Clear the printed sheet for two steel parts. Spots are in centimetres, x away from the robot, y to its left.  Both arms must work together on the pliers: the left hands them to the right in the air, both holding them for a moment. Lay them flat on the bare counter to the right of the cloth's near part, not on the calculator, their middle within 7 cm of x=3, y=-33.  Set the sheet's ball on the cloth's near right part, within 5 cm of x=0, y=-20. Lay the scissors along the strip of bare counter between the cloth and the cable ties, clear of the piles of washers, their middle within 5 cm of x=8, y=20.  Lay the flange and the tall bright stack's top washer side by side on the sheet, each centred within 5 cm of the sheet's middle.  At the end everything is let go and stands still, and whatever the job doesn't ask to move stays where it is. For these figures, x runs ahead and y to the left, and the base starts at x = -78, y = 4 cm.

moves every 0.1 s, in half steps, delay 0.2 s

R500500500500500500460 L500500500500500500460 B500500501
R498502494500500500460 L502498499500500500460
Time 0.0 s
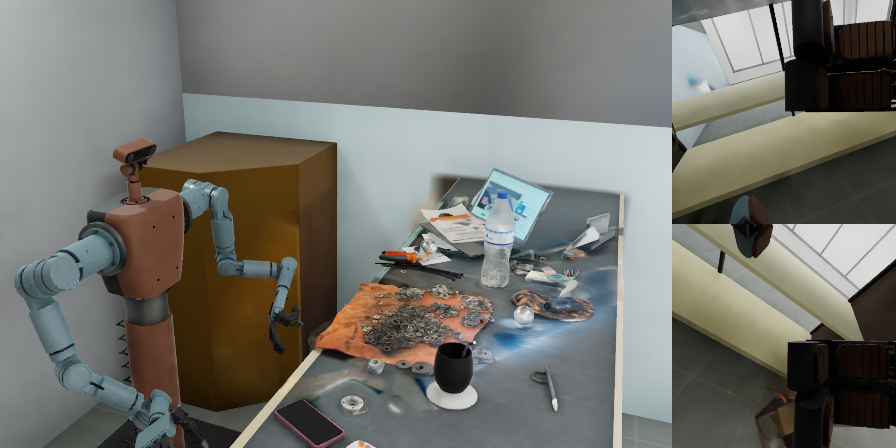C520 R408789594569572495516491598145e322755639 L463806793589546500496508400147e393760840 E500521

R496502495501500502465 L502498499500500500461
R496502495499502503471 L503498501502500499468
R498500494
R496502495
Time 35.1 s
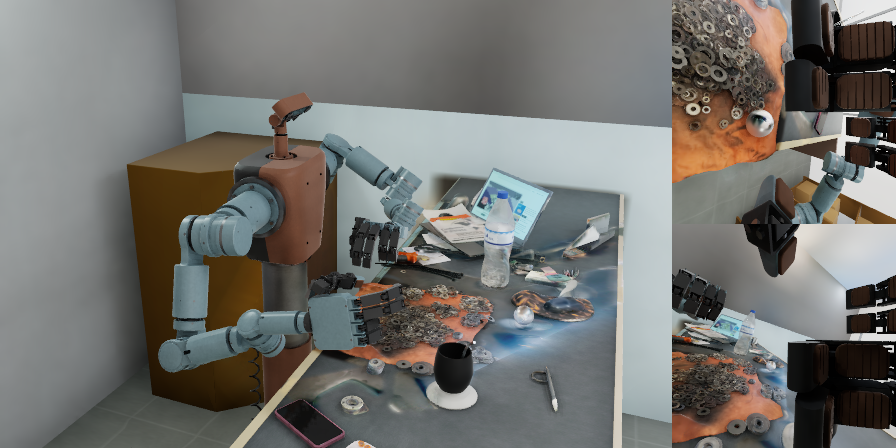C520 R521651560552499586415485551070e408706586 L518667639470587461513463408071e547671763 E494549

L598474629475504498500e510550588
L592498638481504489500e504546589
L581522643491502482500e501538590
L570544648501502475500e496532595
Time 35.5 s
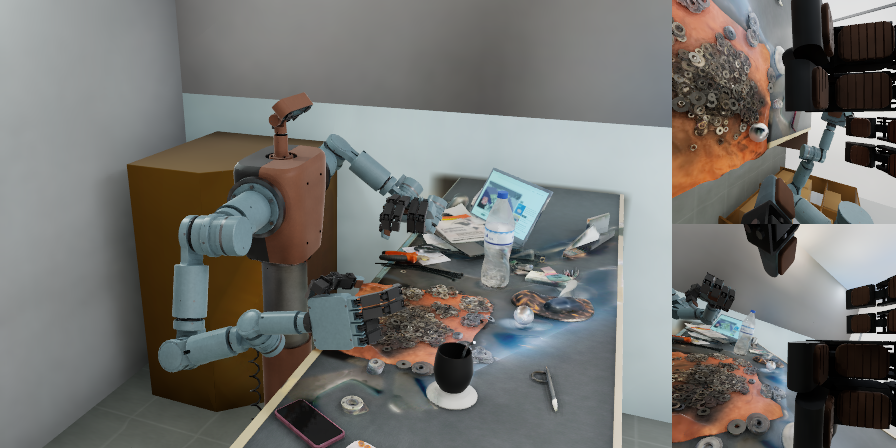C520 R521651560552499586415485551070e408706586 L538658665465576446509445417071e550681781 E494549

L557564650511502473500e492524592
L548580650520502473500e489518594
L537590644527502474500e488510587
L531592640534502473500e486504582
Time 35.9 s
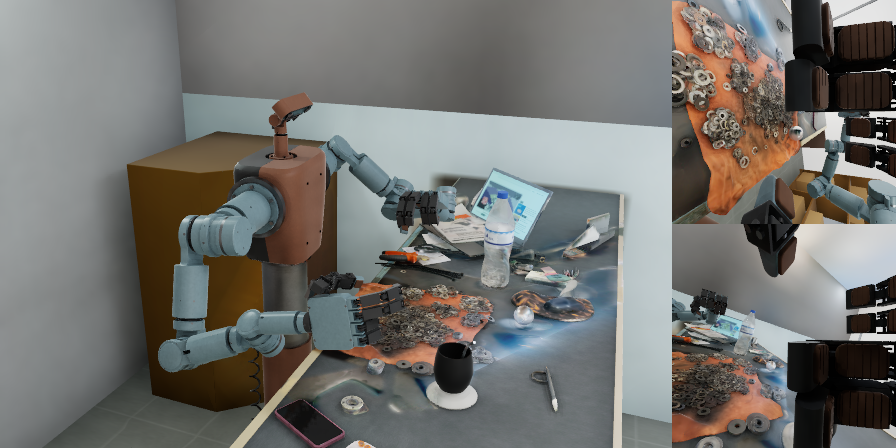C520 R520651560552499586415485551070e408706586 L551669698477583450496447415071e549688800 E494549

L526586634537502476500e486498573
L521576620536500478500e486494564
L517566607534498484500e488494554
L513550589530498488500e489492543
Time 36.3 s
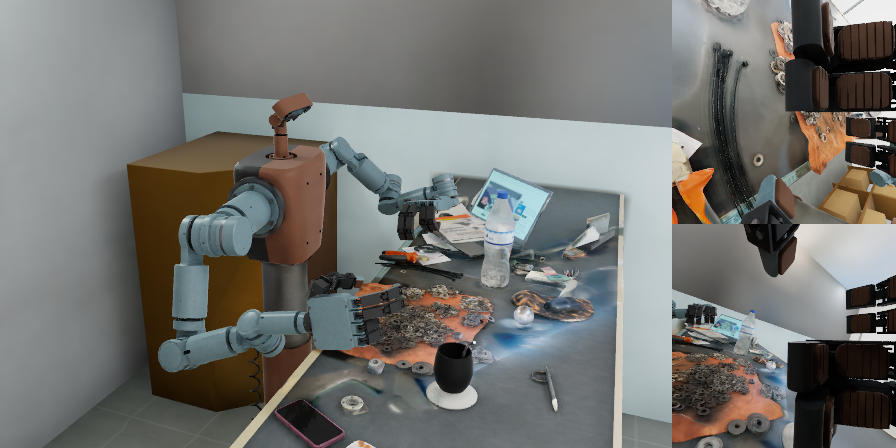C520 R521651560552499586415485551070e408706586 L557688727493596473486472405071e547689817 E494549

L509534566522500490500e494492529
L506518537513500494500e497494517
L502506514e499498507
hold
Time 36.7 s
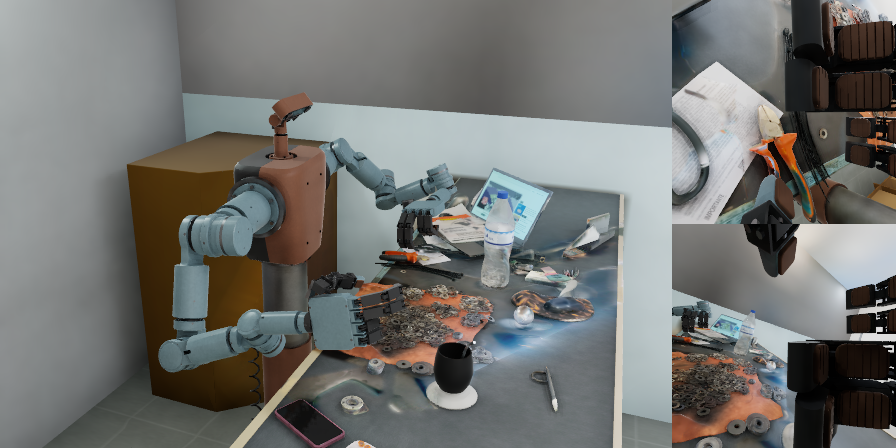C520 R521651560551499586415485551070e408706586 L559697744502600492484493401071e544688825 E494549

hold
hold
hold
L499512503500500500485
L496522506500500500485
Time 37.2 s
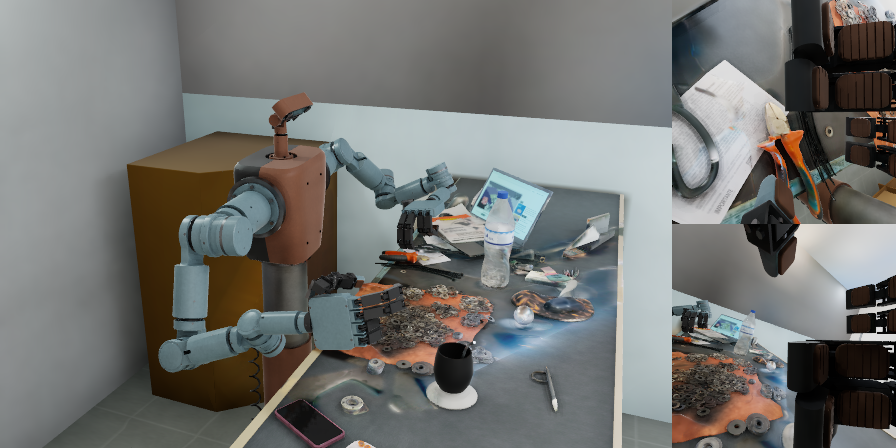C520 R521651560551499586415485551070e408706586 L559698746503600494485494401071e544688826 E494549

L496522506
L496522506
L494524507
L494520507
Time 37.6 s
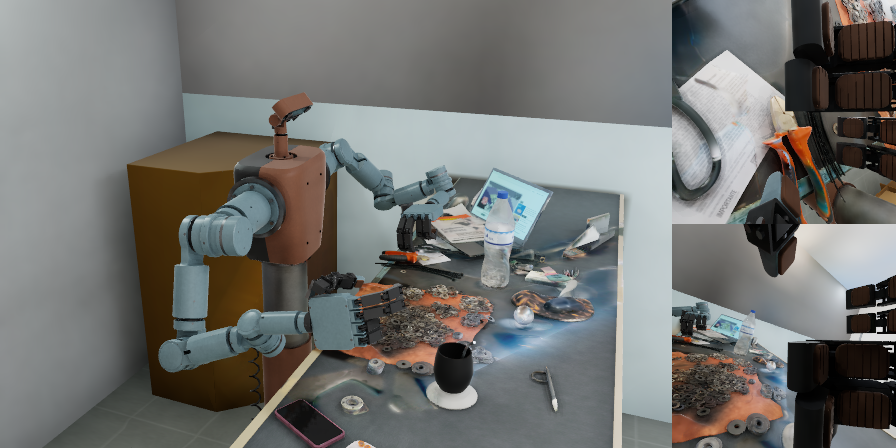C520 R521651560551499586415485551070e408706586 L559702747503600494484494401055e543689827 E494549

L497522504
L500526500
L500526500
L500518500
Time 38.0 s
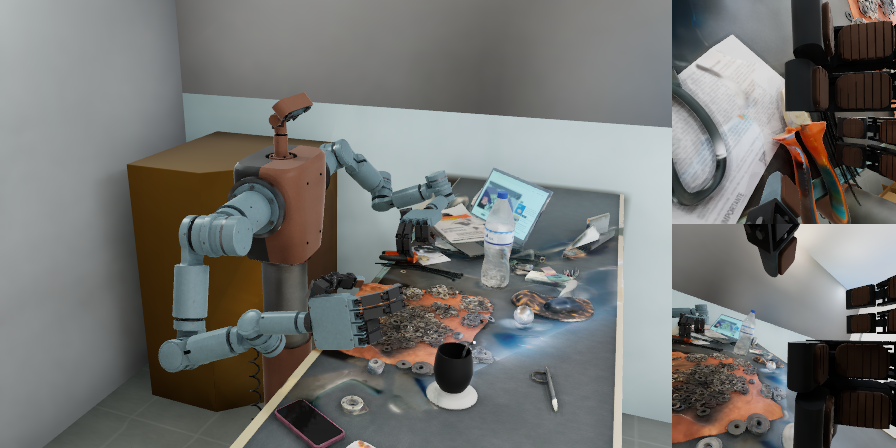C520 R521651560551499586415485551070e408706586 L558707748503600494485495401055e541690827 E494549

L498508496499500503490
L497504495498500501490
L498504496500500500465
L498504496500500500468
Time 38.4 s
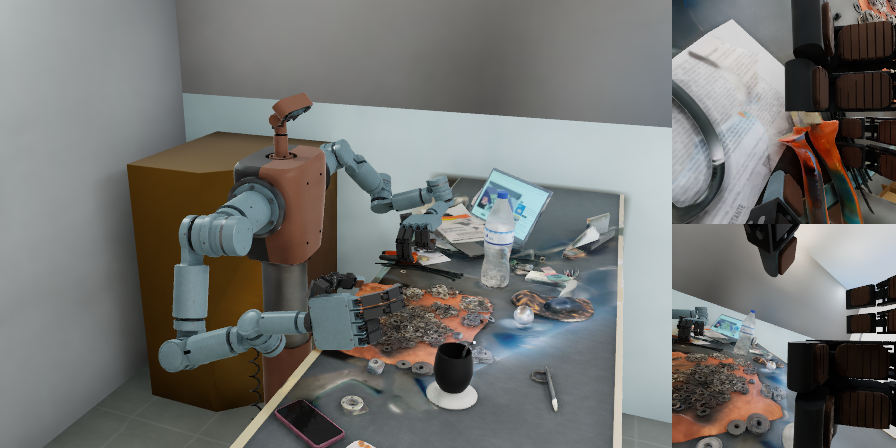C520 R521651560551499586415485551070e408706586 L558711747502600494485494401048e540692826 E494549

L501502497500500500481
L500500500500500500481
L499488498500500500481
L499476498
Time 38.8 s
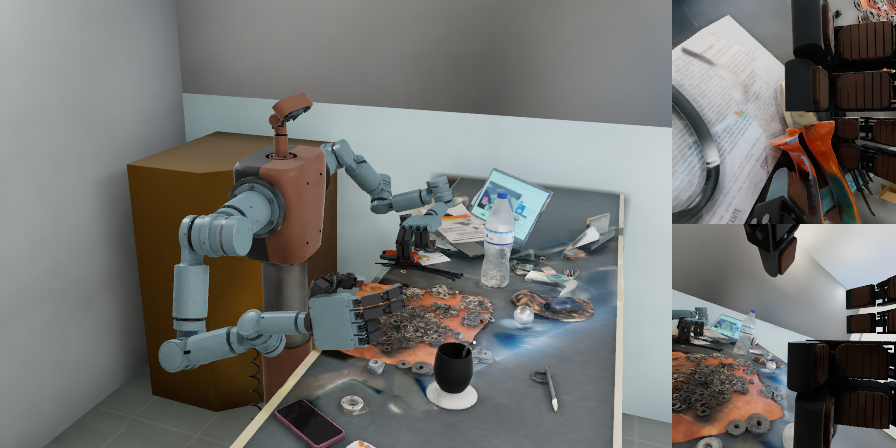C520 R521651560551499586415485551070e408706586 L558711747502600494485494401039e540692826 E494549

L500472500
L502484499
L502484499
L500474500
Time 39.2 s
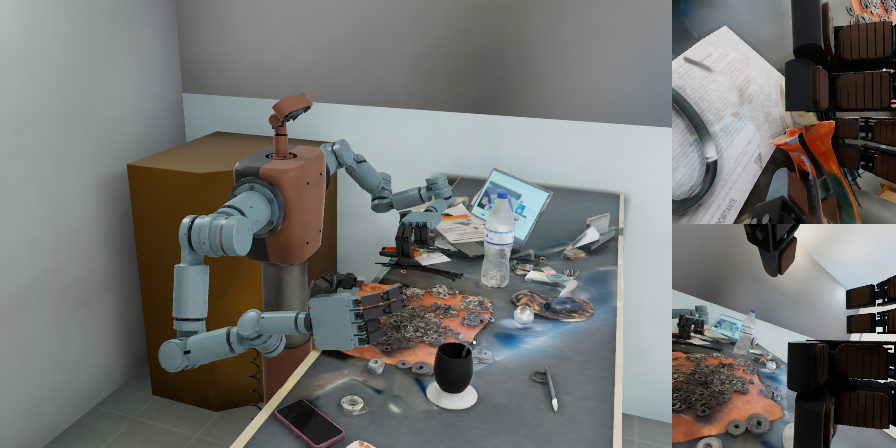C520 R521651560551499586415485551070e408706586 L558708747502600494484494401039e541691826 E494549

L500470500
L500482500
L502484499
L500476500
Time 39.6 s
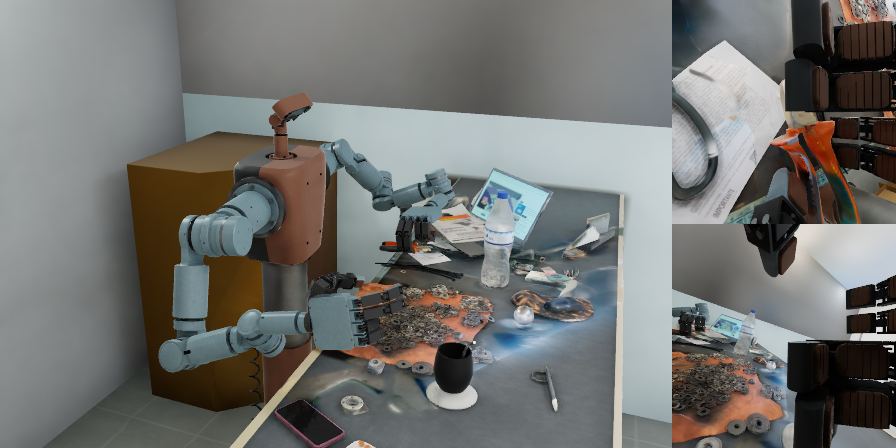C520 R521651560551499586415485551070e408706586 L558703747502600494484494401039e542690827 E494549

L500472500
L502482499
L502494499
hold
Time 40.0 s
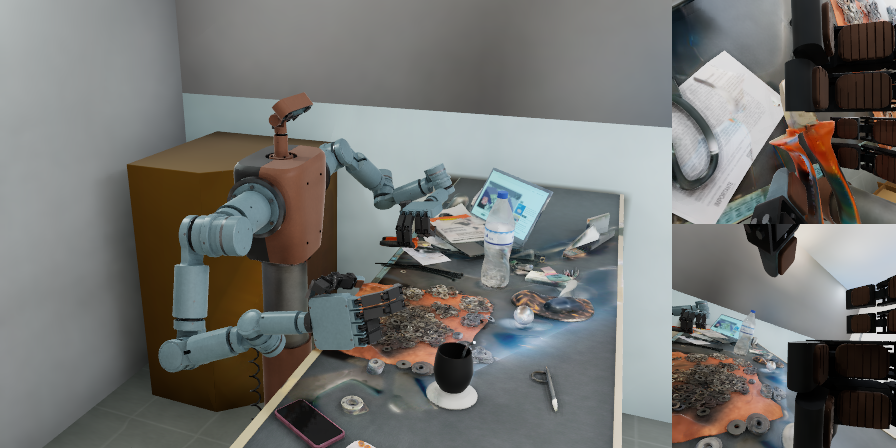C520 R521651560551499586415485551070e408706586 L558699746502600494484494401039e543688827 E494549

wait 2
L502498490498500496490e502500495
L507492463491502486490e509504476
L511482429484506476490e516508449
L514466392475510465490e524506420
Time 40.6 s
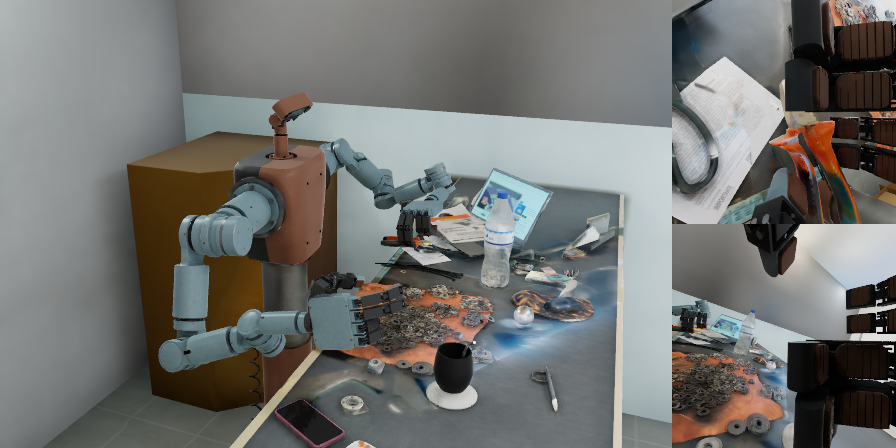C520 R521651560551499586415485551070e408706586 L559698745505600492484493401039e544688825 E494549

L509446363468512455490e526500400
L498424344465514448490e527488384
L484400333461518441490e526474371
L462376330459520435490e521460365
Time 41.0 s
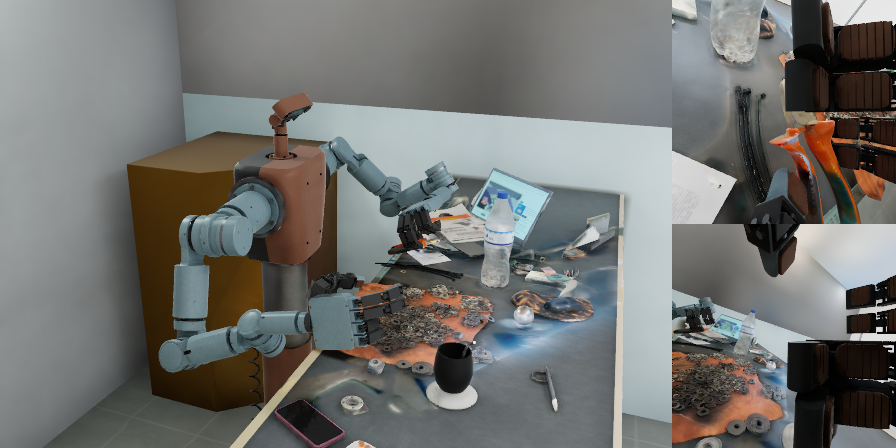C520 R521651560551499586415485551070e408706586 L562690720533590472474480406039e548688808 E494549

L440356334455522433490e509446363
L420352352456522434490e498438373
L400352372458520438490e488436384
L396366401460518444490e481438403
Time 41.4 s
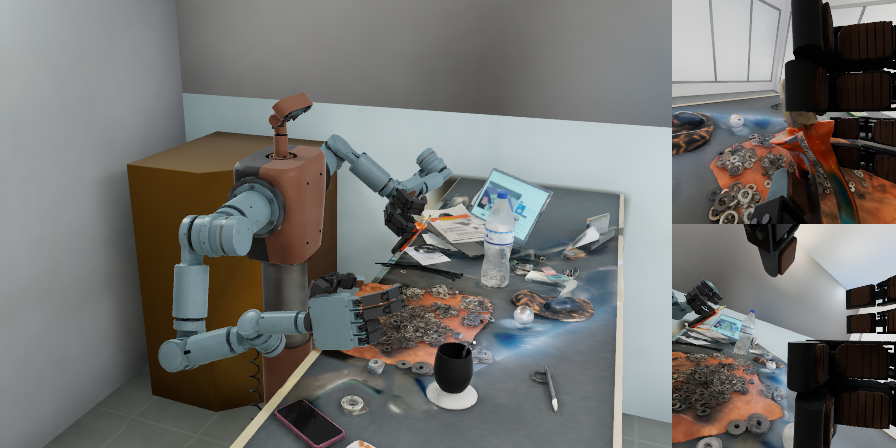C520 R521651560552499586415485551070e408706586 L553663683563550441448471420039e552680780 E494549

L400386428467516454490e477444423
L415416452477512465490e480456443
L448452474485508478490e487474468
L480482490495504494490e495490489
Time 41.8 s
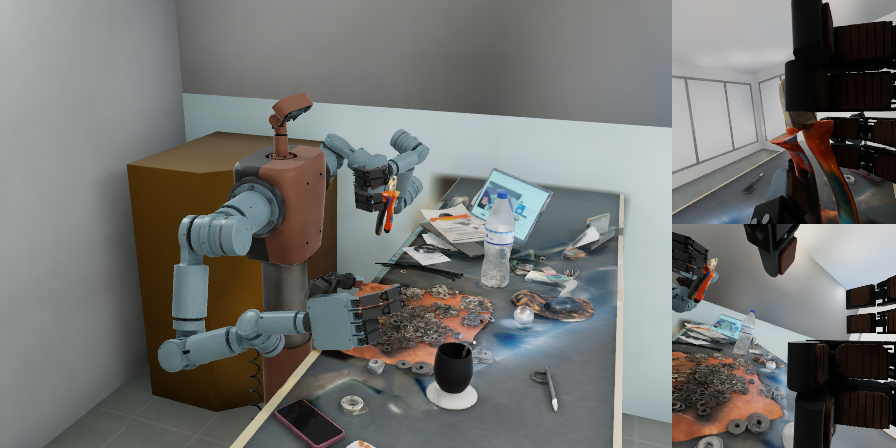C520 R520651559552499586415485551070e408706586 L532636663565505425427477435039e548668761 E494549

L497496499
hold
hold
hold
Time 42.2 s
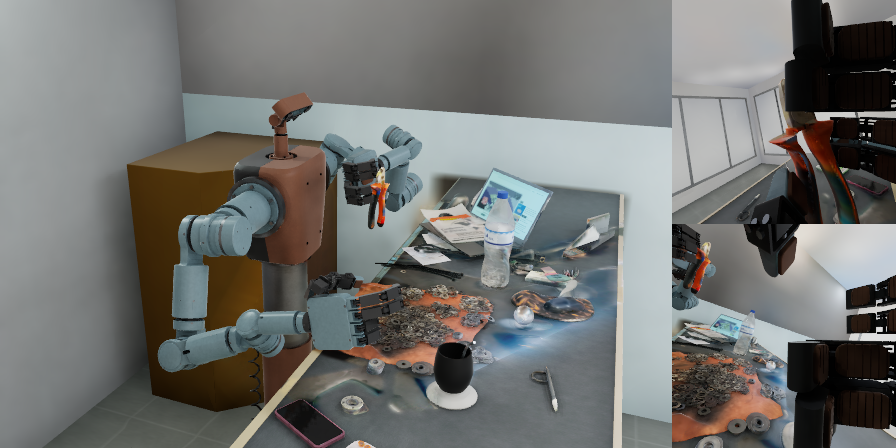C520 R520651559552499585415485551070e408706586 L527632661564498423424478438039e547665757 E494549

R507496514500494500500e504498494
R529488553501480493500e523500489
R554474605504460485500e551504487
R567470650504444485500e576504484
R560464686504432485500e591500481
R543466708503424488500e600492481
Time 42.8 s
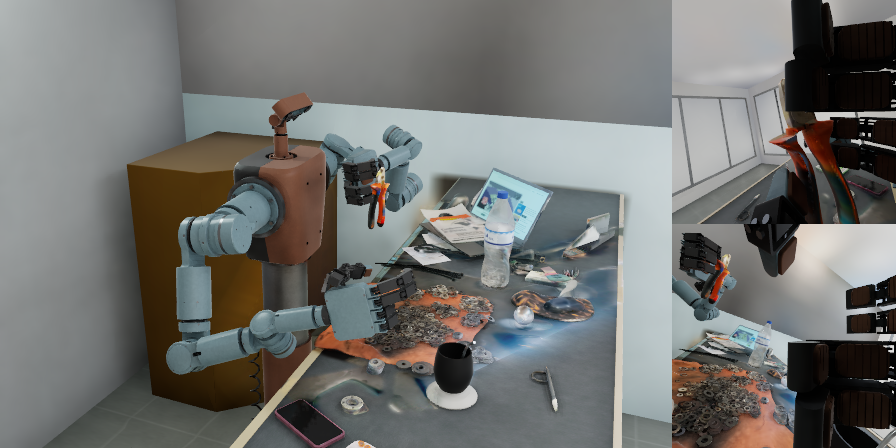C520 R528648576532495595406490531070e416706584 L527632661564498423424478438039e547665757 E494549

R524478714498420492500e608484484
R507498707488424499500e606478490
R492510683485430505500e596470488
R483518645484442508500e580468491
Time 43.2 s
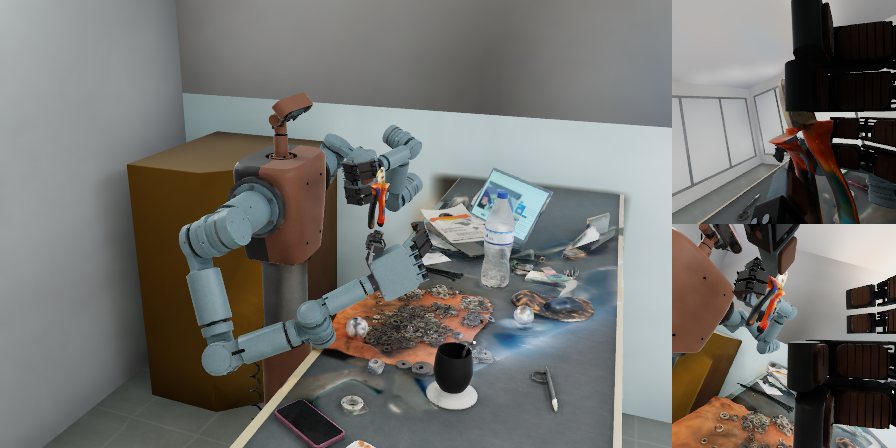C520 R536643627466494594406496466070e438703580 L527632661564498423424478438039e547665757 E494549

R482522603485458509500e559472494
R488514559489476505500e534482497
R496504520496492502500e513492499
hold
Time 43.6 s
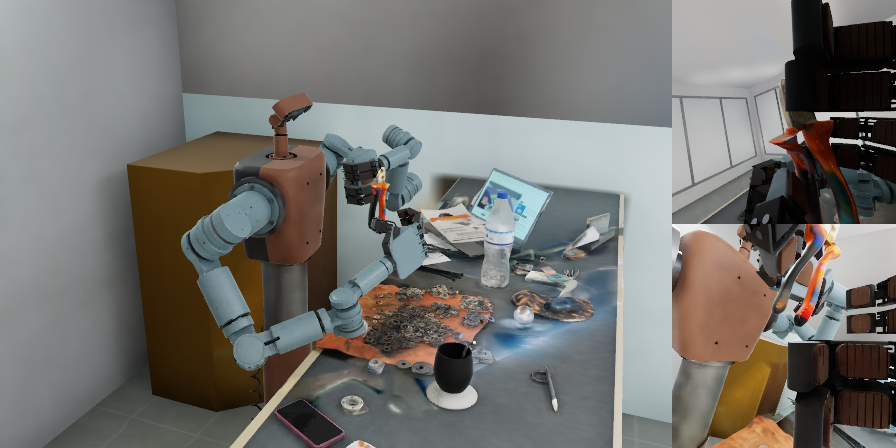C520 R533647650438499579422486439070e452699578 L528632661564498423425478438039e547665757 E494549

hold
hold
hold
R490498507500500500514
R482498513500500500514
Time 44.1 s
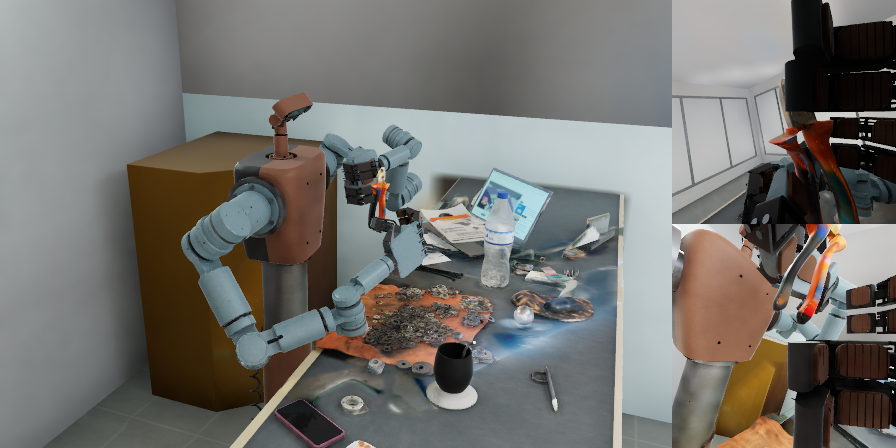C520 R532647651437499577424485437070e453698578 L528632661564498423425478438039e547665757 E494549

R482500513500500500506
R484498512
R484498512
R485498511
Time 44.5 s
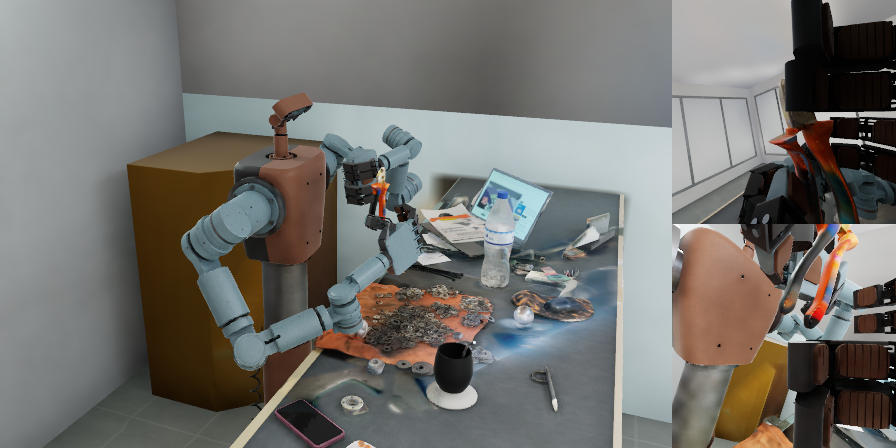C520 R529647654436499577424486437082e452699578 L528632661564498423425478438039e547665757 E494549

R486498509
R489498510
R492500511
R492500511
